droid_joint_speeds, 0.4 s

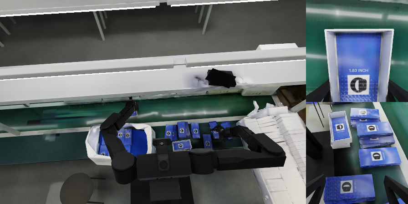R joints -24 92 61 -94 -20 50 -34, 224 -408 157, 14 76 -63, 98 -19 0, 85. L joints 57 -24 -77 58 78 37 -57, 572 204 21, 21 1 -98, 7 -100 0, 68. Camera -136 45 1374, 49 -2 -87, -8 -100 -2

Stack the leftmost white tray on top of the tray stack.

[0.00, 0.00, 0.00, 0.00, 0.00, 0.00, 0.00, 0.15, 0.10, -0.08, 0.00, 0.25, -0.03, 0.17, -0.17, 0.33]
